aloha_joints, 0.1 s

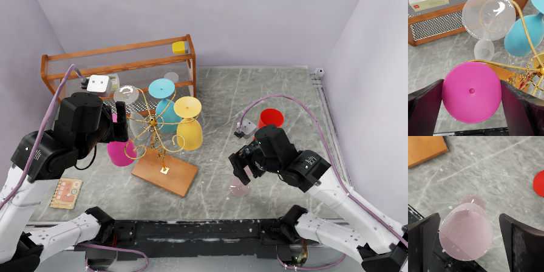R joints 43 49 51 -47 0 0, 171 -145 184, 51 48 -71, 68 -73 0, 82. L joints -36 55 84 -64 -27 -17, 219 229 341, 85 -7 -52, -9 -100 -1, 75. Camera -189 -3 949, 51 -2 -86, -1 -100 2
[-0.621, 0.956, 1.461, -1.125, -0.464, -0.293, 0.84, 0.749, 0.857, 0.886, -0.826, -0.007, 0.001, 0.91]

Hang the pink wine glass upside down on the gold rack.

[-0.632, 0.928, 1.420, -1.084, -0.486, -0.298, 0.67, 0.749, 0.857, 0.886, -0.826, -0.007, 0.001, 0.91]
